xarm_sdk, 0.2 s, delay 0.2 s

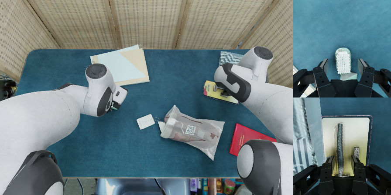R 693 -366 26, 0 1 -100, -99 16 0, 34. L 544 210 36, 0 0 -100, -95 32 0, 60. Camera 270 15 871, 36 3 -93, 11 -99 1
right.set_servo_cartesian([693.1, -365.8, 25.6, 179.8, 0.3, -99.0])
right.set_gripper_position(343)
left.set_servo_cartesian([543.8, 209.8, 36.0, 179.7, 0.1, -108.5])
left.set_gripper_position(599)

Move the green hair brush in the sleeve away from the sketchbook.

right.set_servo_cartesian([693.7, -365.8, 25.4, 179.9, 0.3, -99.0])
right.set_gripper_position(344)
left.set_servo_cartesian([543.5, 209.5, 28.6, 179.9, 0.0, -108.5])
left.set_gripper_position(600)
